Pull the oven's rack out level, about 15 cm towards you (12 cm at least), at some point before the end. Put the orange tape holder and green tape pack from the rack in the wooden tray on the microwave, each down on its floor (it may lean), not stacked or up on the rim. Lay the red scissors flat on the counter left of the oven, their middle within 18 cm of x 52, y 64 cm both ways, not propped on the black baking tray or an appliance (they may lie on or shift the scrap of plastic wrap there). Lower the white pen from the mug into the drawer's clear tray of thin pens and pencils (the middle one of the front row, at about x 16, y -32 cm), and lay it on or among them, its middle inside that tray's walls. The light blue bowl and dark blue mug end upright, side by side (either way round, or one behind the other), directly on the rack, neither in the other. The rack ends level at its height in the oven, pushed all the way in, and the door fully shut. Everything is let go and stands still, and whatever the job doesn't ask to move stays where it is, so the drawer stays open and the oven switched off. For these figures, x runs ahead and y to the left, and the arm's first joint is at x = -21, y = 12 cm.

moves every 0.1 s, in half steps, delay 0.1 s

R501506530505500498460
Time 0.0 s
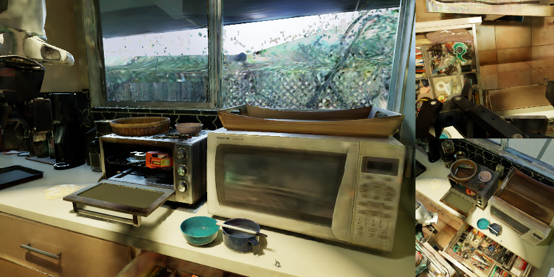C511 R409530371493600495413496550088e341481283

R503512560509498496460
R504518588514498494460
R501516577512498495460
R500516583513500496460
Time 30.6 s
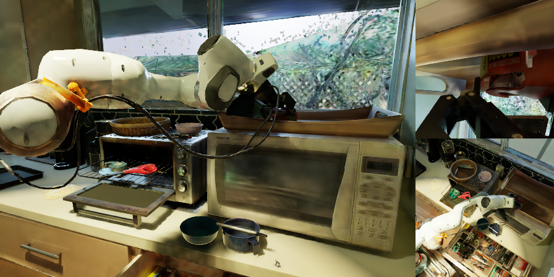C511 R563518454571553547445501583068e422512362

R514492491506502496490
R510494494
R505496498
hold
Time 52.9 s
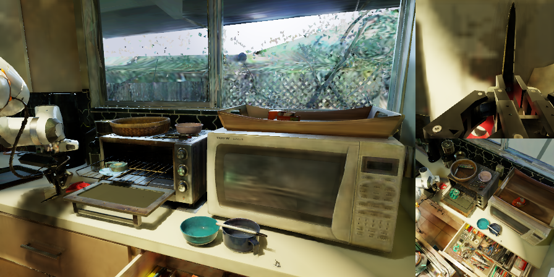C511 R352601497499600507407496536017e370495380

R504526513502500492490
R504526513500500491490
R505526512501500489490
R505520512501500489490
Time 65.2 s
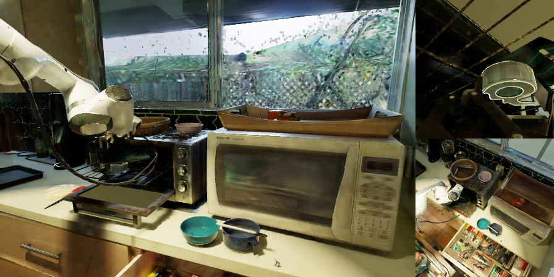C511 R417568482476578558408500462064e377475349

R483406451480500492490
R486430457481500493490
R490458472487502495490
R497490485492502498490
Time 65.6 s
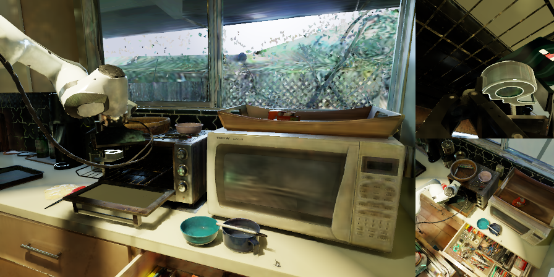C511 R414555477477581554408500461064e374472343

R503512490492502498490
R505518494492502498490
R506514496492502498490
R504508502
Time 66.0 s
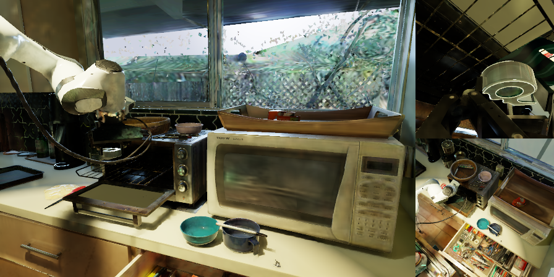C511 R414555475478582553408499462064e372472341

R502504505
R503502508
R503500508
R505500507
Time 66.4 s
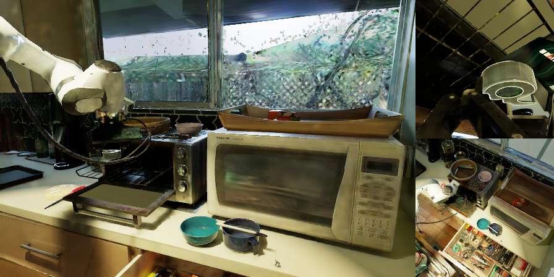C511 R414556475478583551407499462064e372472341

R504498506
R504496506
R500496504
hold
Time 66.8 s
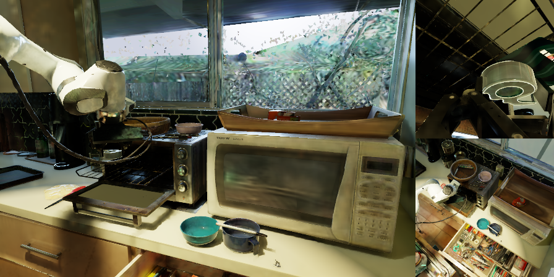C511 R414556476478583551407499462064e373472342

hold
hold
hold
R522486487503506499490
R547472475504512497490
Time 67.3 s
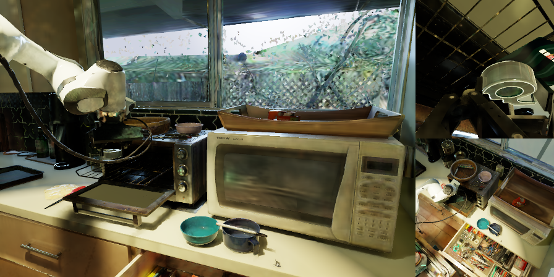C511 R414555476478583551407499462063e373472342

R567458462505518498490
R558460462505518498490
R559454456505518498490
R558452453505520498490
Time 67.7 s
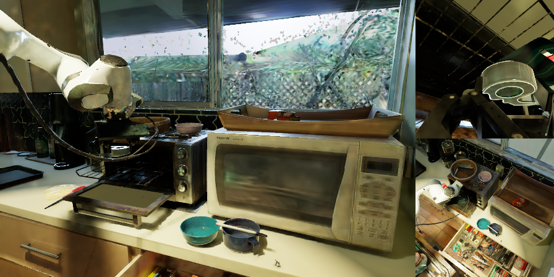C511 R423551473483582554405500469063e373472340

R563450447505522498490
R551460452505518498490
R552460450504518497490
R554460447504520497490
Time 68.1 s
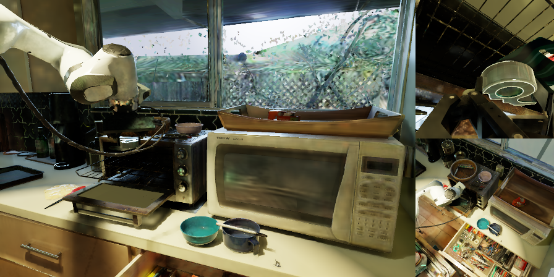C511 R433544469488581558402501478063e372471336

R561458443505522498490
R548464450505518498490
R551464450505520498490
R553462449504520497490
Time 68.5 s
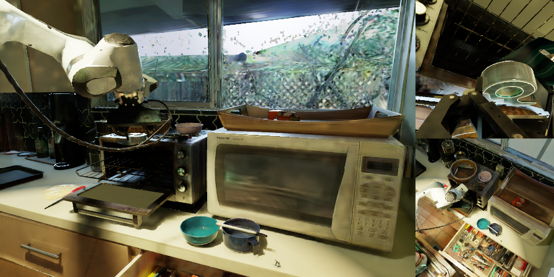C511 R443539463494580560401502488063e372470333

R561458446504524497490
R551464454504520497490
R554460456506520496490
R559456456506520496490
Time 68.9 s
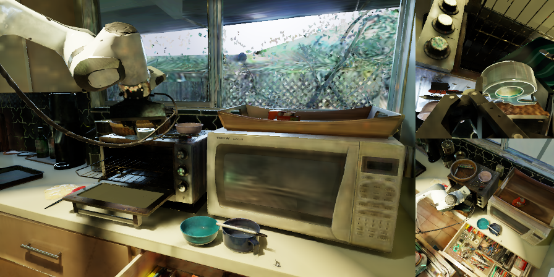C511 R451533457500579561400502498063e371470331

R569452452506522496490
R559458460505520496490
R559458460506520496490
R560456461506520496490
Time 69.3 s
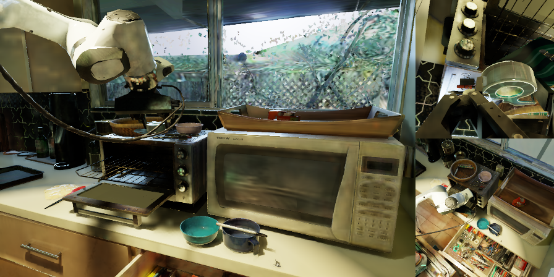C511 R461528452507578563400503507063e371469329

R569452457506522496490
R558458462505520496490
R561458464505520496490
R563456465506522496490
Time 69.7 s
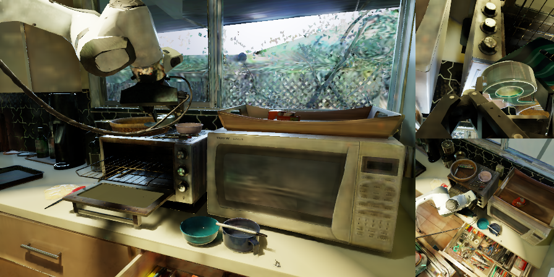C511 R470522446513576563401503517063e371469328

R573452463507524495490
R562462471507520495490
R571464480507524495490
R581466487507526495490
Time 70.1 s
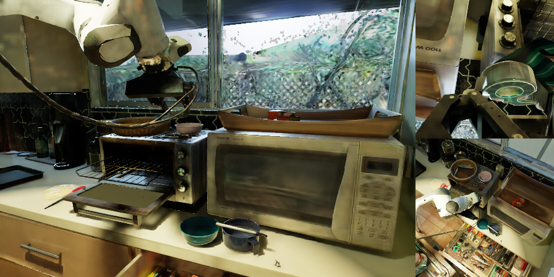C511 R479516441520575564404503527063e372469328

R594464492507530495490
R582472497507524495490
R588474507507526495490
R594474514507530495490
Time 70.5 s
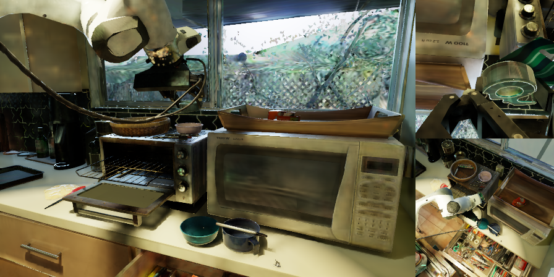C511 R489511439528573562408502538063e374470330

R604472520508534493490
R587478518508526493490
R590482526510528494490
R595482529510530494490
